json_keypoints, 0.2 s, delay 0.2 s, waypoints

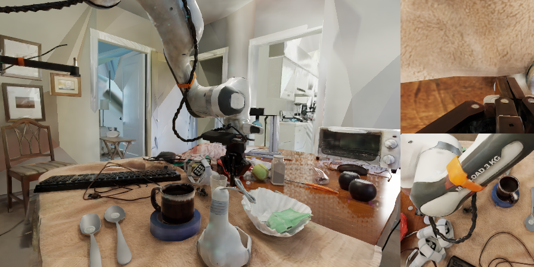R 686 -4 19, -2 -1 -100, 16 99 -1, 0. Camera 159 -415 242, 66 74 -9, 75 -66 2
{"arm": {"points": [688.3, -3.6, 138.7, 683.9, -14.3, 18.9, 687.2, 5.7, 18.7]}}

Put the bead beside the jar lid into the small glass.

{"arm": {"points": [698.7, -9.7, 130.7, 696.9, -19.6, 10.7, 700.1, 0.6, 10.7]}}
